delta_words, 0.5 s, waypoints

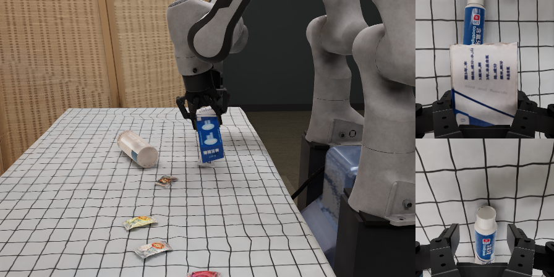R 1 363 1363, -1 91 -42, 100 0 -3, 50. L 0 322 1199, 20 96 19, 98 -20 0, 50. Camera 438, 0 29 96, 100 0 0

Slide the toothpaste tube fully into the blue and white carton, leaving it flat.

R right 5 down 44 near 14 cw 2 close 9 L right 0 close 40
